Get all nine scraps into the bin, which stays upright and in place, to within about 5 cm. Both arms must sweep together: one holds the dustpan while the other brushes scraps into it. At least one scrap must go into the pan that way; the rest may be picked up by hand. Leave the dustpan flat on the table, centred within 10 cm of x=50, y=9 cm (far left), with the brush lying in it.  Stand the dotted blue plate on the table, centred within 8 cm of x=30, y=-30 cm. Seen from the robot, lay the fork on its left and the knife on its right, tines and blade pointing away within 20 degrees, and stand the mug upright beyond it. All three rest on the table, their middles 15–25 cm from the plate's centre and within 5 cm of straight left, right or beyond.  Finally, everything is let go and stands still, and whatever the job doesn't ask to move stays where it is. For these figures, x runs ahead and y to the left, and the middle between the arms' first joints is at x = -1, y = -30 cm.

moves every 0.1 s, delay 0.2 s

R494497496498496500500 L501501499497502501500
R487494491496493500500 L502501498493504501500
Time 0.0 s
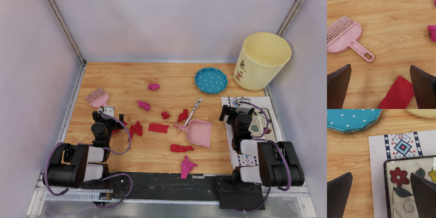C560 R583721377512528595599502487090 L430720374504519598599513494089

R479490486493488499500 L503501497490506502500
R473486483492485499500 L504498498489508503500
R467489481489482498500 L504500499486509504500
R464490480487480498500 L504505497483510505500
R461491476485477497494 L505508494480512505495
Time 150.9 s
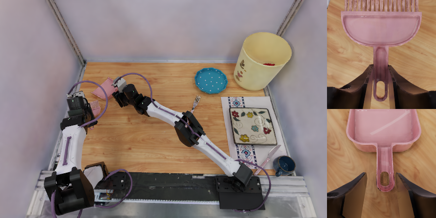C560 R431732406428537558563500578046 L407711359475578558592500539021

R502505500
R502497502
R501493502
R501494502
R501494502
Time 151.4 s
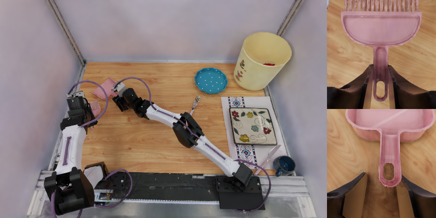C560 R431739403428540557562500579046 L407711359475578558592500539021

R501494502
R501494502
R500494501
R500494501
R500495501
R504487497 L500500503500498500490
R508480494 L500500505
R519466487500501500500 L501501512500494500490
R526451484500502500500 L502500519501490500490
R541436484498510499500 L502497530502485501490
R553423487498518499500 L500492539504480502490
R569424489495527497500 L499489550506474503490
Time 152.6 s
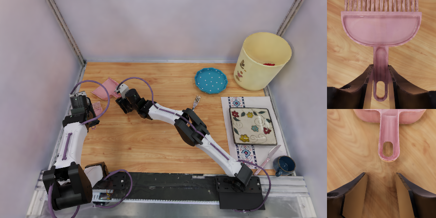C560 R439737398431547555562500578046 L409715360475580554591501541021

R583436488491534494500 L499490556506469503490
R594458486486540491500 L499492555506467503490
R603480483482543488500 L498493551506467503490
R610505480478546488500 L496493537504471503490
R617519479476549488500 L495494526502474503490
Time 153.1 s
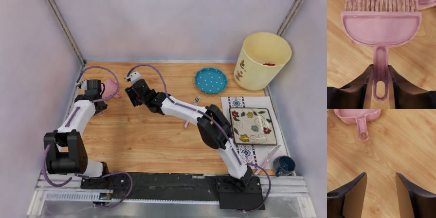C560 R462707391450552569581502558046 L413715379463580547579501561021

R620532480475551490500 L494495511501481503490
R618537479476551492500 L493497501500487503490
R608542478478549495505 L493498493498491504490
R599543477480546497505 L493497493498494504490
R582539480484540498500 L494497494498495504490
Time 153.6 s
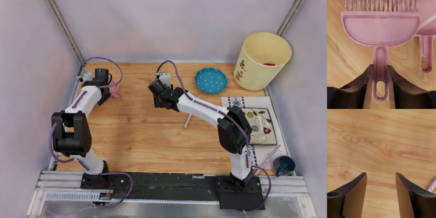C560 R498712384491574566599503510046 L413714390454578542565498576021

R570534482487535499500 L495497496498496504490
R555526486491529499500 L496497497499497503490
R544520487493524500500 L497498498499498502490
R530511490495517500500 L498500498
R519506492497511499500
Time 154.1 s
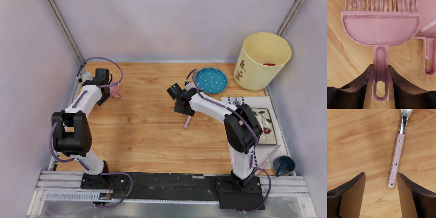C560 R523724378515585550596500471050 L412713389450577539562500578021

R513502494497507499500
R510502494498504498500
R510502493497504498500
R511502494497504497500
R510502494498503498500
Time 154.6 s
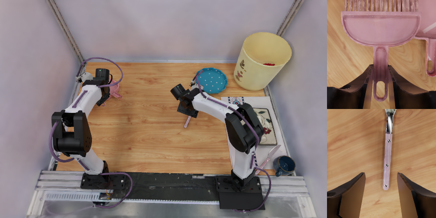C560 R528727377519586547592501460050 L412713388449577538561502579021

R508501496498502498500
R506501498
R503500500
hold
hold
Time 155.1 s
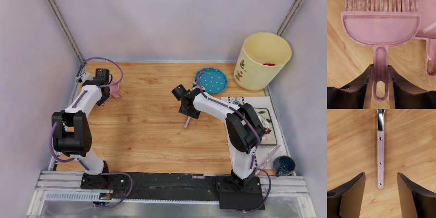C560 R531727375522587544591499458050 L412713388449577538561502579021

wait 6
R500508506 L502500503
R502517511 L503501505
R503525515 L506501512
R504534517 L509502516500502500490
R502537511 L515503525
R499534506 L519505529500503500490
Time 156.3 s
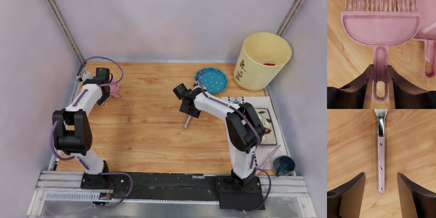C560 R531728377521587545590501457050 L412714389449577538561502579021

R497527503 L524506538500503500490
R496522503 L526507543500503500490
R497521502 L525514541
R498522501 L522521536499502501490
R499523499 L513529517
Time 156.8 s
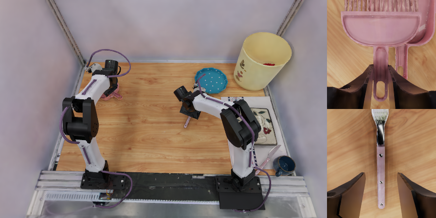C560 R532736380522587545590500456050 L420716406452577542565500576021

R499523499 L505532505
R499520499 L500525499
R499517499 L499521498
R499514499 L498517496
R499513499 L498514495
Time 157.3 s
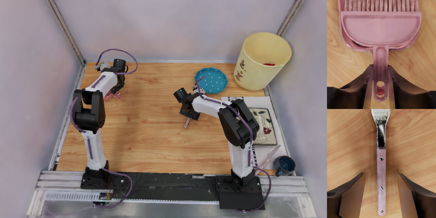C560 R532740380522587545590500456050 L425724413453578542567501574021

R499513498498499499492 L498511494499498501522
R500514498498499499492 L498509494499498501522
R500512498498499499484 L498509493498498501521
R500510498498499499484 L498509492498498501500
R499510498498499500484 L498509492498498502500
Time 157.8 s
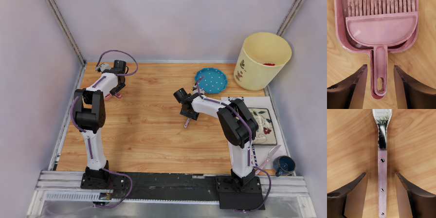C560 R532740380522586545590500457042 L425726414453577543567500574041

R499510497498500500484 L498507493
R499510496498500500484 L499503497
R499509495497500501486
R498509494497501501489
R498509494497501501491
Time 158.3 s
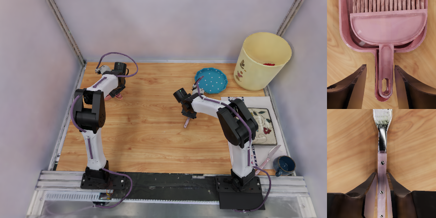C560 R533740381523585547591499458014 L424728412451577541566502575042

R498509494497501501495
R498509494497501501495
R498494493497501501495 L503487498
R499479493497501501490 L505474496
R499467492497501501490 L507464495
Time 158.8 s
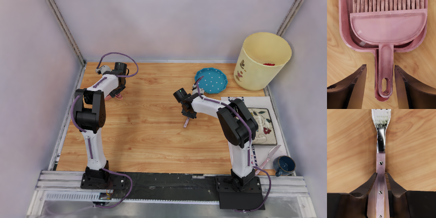C560 R533740381523585547591499458012 L425728412451577541566502575042

R499455492497500501490 L508453495
R497449495 L506449496
R496445499502500504490 L504450494
R496452500503500504490 L495458481503504500500
R496461500503501504490 L488465470504509500500
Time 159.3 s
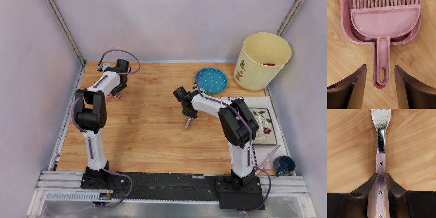C560 R534738379525587542591494458012 L427724411451578539566504575042

R496470500503501503490 L481471456505515501500
R496474501503501503490 L479474453506520501500
R495474502504500504490 L474475454509524501500
R494474503504500504490 L472476454510528501500
R494475504504500504490 L474478453510530501500
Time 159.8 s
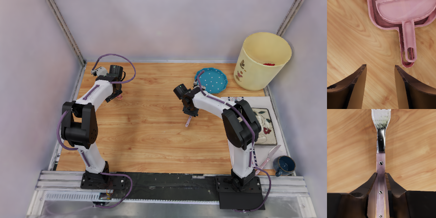C560 R534732378525588541591494458012 L423716395454576545574505567042

R495480504504500503490 L476478454510532502500
R497491501 L481479461510532502500
R500501498 L484483463509532502500
R501506498 L490486469507530502500
R502506499 L494489473506528502500
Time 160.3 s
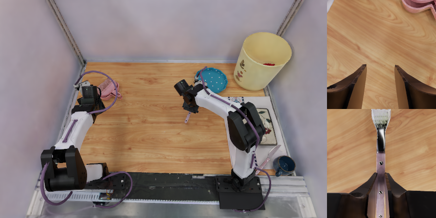C560 R533724380522586545590500457012 L409711372466571562588501547042

R502506499 L502492485504523501500
R501505499 L507497494502518500500
R501505499 L511500499501514499500
R501505499 L510502500500510499500
R501505499 L507501499500508499500
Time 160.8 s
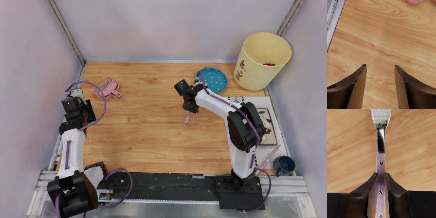C560 R533724380522587545590499457012 L404707364477566571595501530042

R501505499 L506500500501506499500
R501505499 L505499500501505499500
R501505499 L504499499501503499500
R501505499 L502498500
R501503500
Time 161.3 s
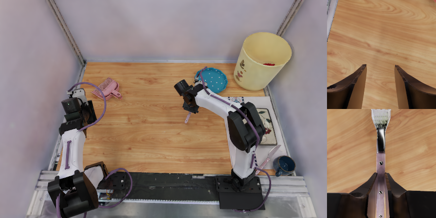C560 R533724380522587545590499457012 L406708364482567572597501524042

hold
R499499502
R499499502
R499499502
hold
hold
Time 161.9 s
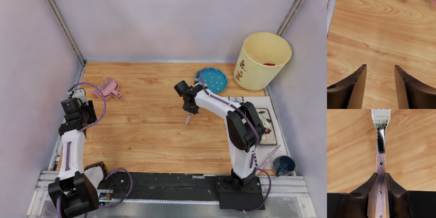C560 R533726379523587544590498457012 L407707364484566573598500522042

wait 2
R482490496500496502490
R463481492501492503490
R437471486501487505490
R418463482502484506490
R410468477501483507490
R411478474499484506490
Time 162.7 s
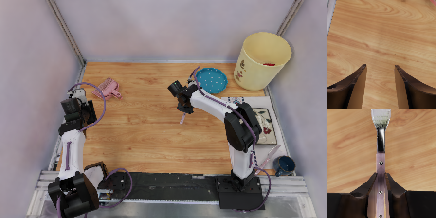C560 R522721378516586548594501466012 L407707364484566573598500522042

R415495472497486506490
R416507473496487505490
R422518474497489505490
R426522477497491506490
R440526481498494505490
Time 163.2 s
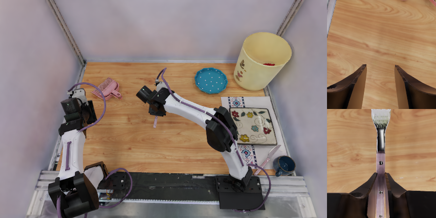C560 R485717371498585552599510488012 L407707364484566573598500522042

R450526486498495506490
R469526491499498505490
R481525496499499505490
R487519500500500506490
R491518500500501505490
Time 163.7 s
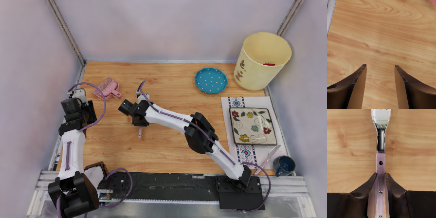C560 R466730365493587549599510497012 L407707364484566573598500522042

R493517500500500504490
R493514500500500504490
R493509500500500503490
R494505499499500503490
R494501499499500503531
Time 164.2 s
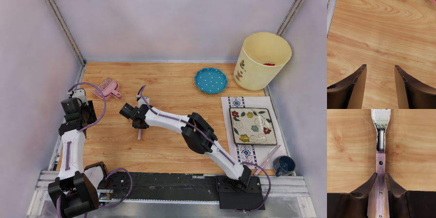C560 R465737365490586550599513497012 L407707364484566573598500522042

R495499499499500503531
R496498498499500502528
R496499498
R497499498
R498499498
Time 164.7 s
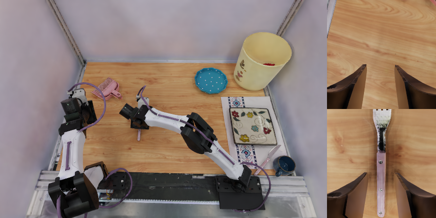C560 R464739366489586550599514497042 L407707364484566573598500522042

R498498499
R499498499
R499498500
hold
hold
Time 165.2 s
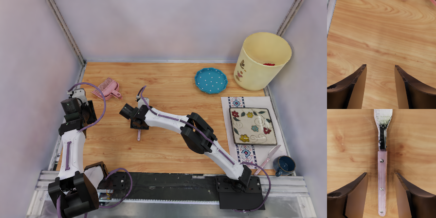C560 R463739365489586550599515496042 L407707364484566573598500522042

hold
hold
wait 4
R502487499
R502473499
R510454499
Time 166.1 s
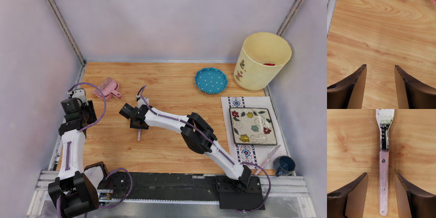C560 R463738365488586550599516496042 L407707364484566573598500522042

R519440498500499499500
R543444515501496494500
R561442535503493491500
R574447555505490489500
R586459566505490486500
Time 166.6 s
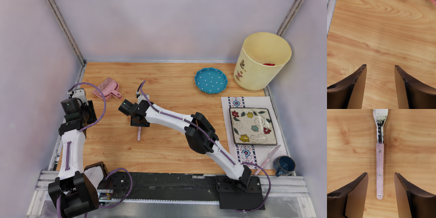C560 R467728365490587548599512498042 L407707364484566573598500522042

R591476565504488483500
R587486558503485482500
R582492555503483482500
R578492557505482484500
R575493561508482486500
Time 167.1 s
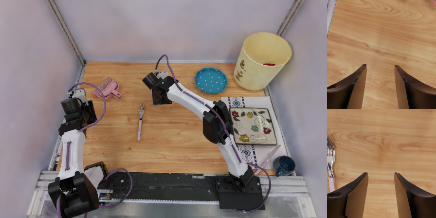C560 R497717389501586551600496505042 L407707364484566573598500522042

R574496563509482487500
R569498561510483488500
R562499560511483489500
R552502552510484491500
R543506546509485492500
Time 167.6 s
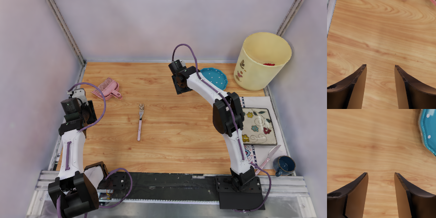C560 R527721410509584553596478519042 L407707364484566573598500522042

R533508537507487493500
R527512531506489494500
R517512521504491496500
R510510513502494497500
R505506508502496499500
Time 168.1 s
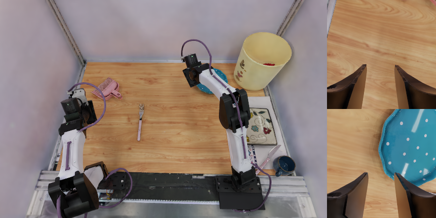C560 R542722423509579560590468529042 L407707364484566573598500522042

R503504506502497500500
R502502506
R503503505
R503503504
R504502502
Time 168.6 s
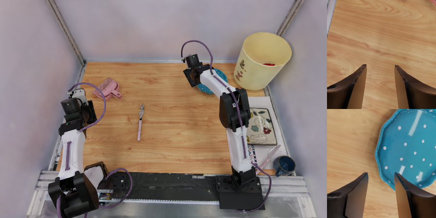C560 R543723425508579561588466532042 L407707364484566573598500522042

R503499502
R501498501
R500498500
R500498499
R500498499
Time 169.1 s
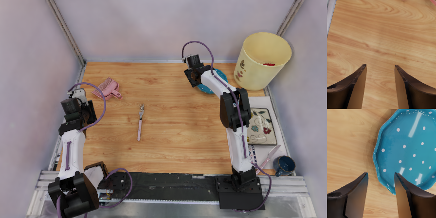C560 R544725426507578562588466533042 L407707364484566573598500522042

R500498499
R500498499
R500498499
R500498499
R500498499
R500498499
R498507504
R497516510
R495524515
R494532520
R495531518
R496524514
R497513511
R497508510503500501500
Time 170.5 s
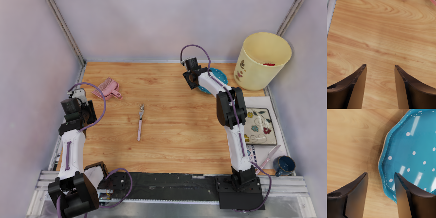C560 R544734428508580560588466534042 L407707364484566573598500522042

R498512508
R499517505
R500521504
R500524502
R501522501
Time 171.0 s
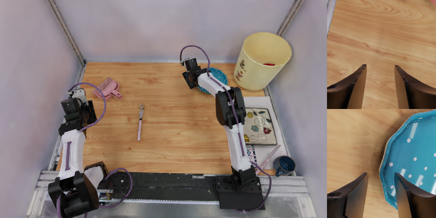C560 R543735431507578563588466532042 L407707364484566573598500522042

R501518501
R501514502
R500512502
R500513501
R501513501
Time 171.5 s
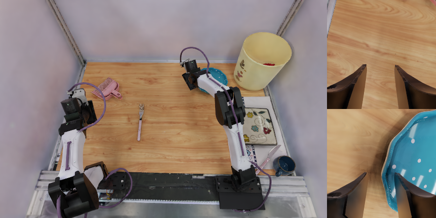C560 R543737431507578563588466533042 L407707364484566573598500522042

R501512501499500499460
R501508500499500499460
R501506500499500499471
R498507496498500500493
R498507496498500500493
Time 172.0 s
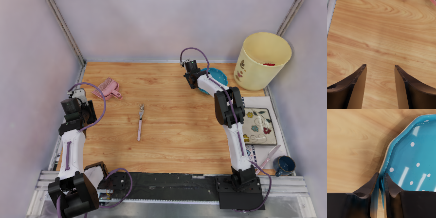C560 R544738432508577564588465531008 L407707364484566573598500522042

R498507496498500500493
R498507496
R498507496
R498507496
R499507496
R500499497
R501492497
R501483495
R501474493
R503464487
R506453482
R507446479
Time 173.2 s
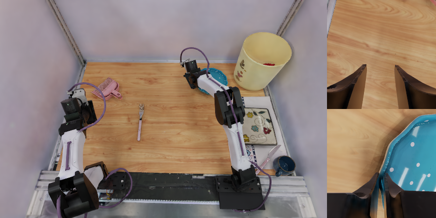C560 R543738432508577563588465532008 L407707364484566573598500522042

R509440478
R508440486504501499493
R506441496507501500493
R503442504510501500493
R503443508511501500493
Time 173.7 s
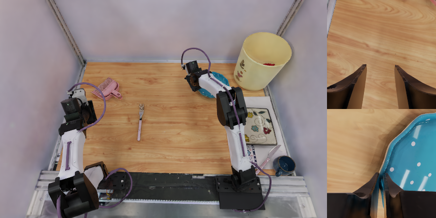C560 R545737424507583555588469536008 L407707364484566573598500522042

R503443508511501500493
R503443508511501500493
R502444509512501500493
R501445512513501501493
R500449515514501501493
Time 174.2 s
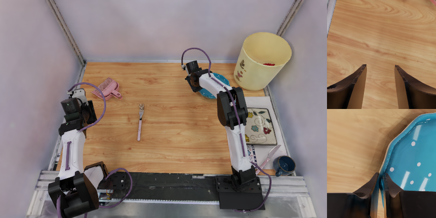C560 R545737422508585552588469536008 L407707364484566573598500522042

R500458515512501501493
R501472513509501500493
R501487511506501499493
R500497508504500499493
R499501506
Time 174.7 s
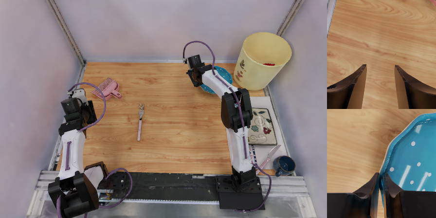C560 R545724423507580559589468533008 L407707364484566573598500522042

R499501505
R499502503
R499503501
R499504500
R499504500
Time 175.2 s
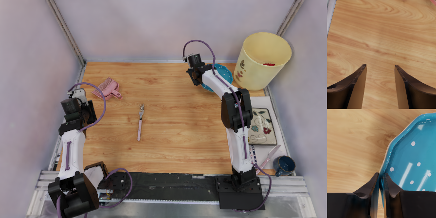C560 R545722425508578562589466532008 L407707364484566573598500522042

R500504499
R500504499
R500504499
R500504499
R500504499
R490497484499498500493
R479490470499497500493
R467482451499494500493
R459471437499493501493
R457462433501493502493
